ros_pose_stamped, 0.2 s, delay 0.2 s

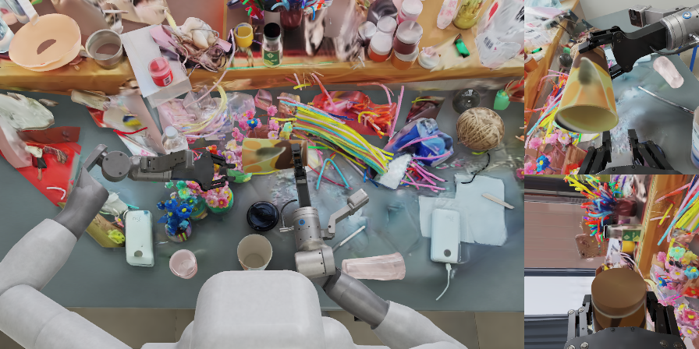R 469 -70 278, 99 12 -9, -7 -14 -99, 65. L 435 82 259, 8 -95 -30, -98 -2 -17, 22. Camera 21 5 1315, 36 0 -93, 1 -100 0
right_pose: {position: {x: 0.4694, y: -0.0703, z: 0.2783}, orientation: {x: -0.584, y: 0.451, z: -0.479, w: 0.476}}
right_gripper: {position: 0.0646}
left_pose: {position: {x: 0.4351, y: 0.0824, z: 0.2588}, orientation: {x: 0.539, y: -0.598, z: 0.470, w: 0.360}}
left_gripper: {position: 0.0218}

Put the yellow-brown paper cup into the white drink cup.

right_pose: {position: {x: 0.4695, y: -0.0700, z: 0.2785}, orientation: {x: -0.584, y: 0.451, z: -0.479, w: 0.476}}
right_gripper: {position: 0.0613}
left_pose: {position: {x: 0.4341, y: 0.0699, z: 0.2543}, orientation: {x: 0.514, y: -0.537, z: 0.535, w: 0.402}}
left_gripper: {position: 0.0216}
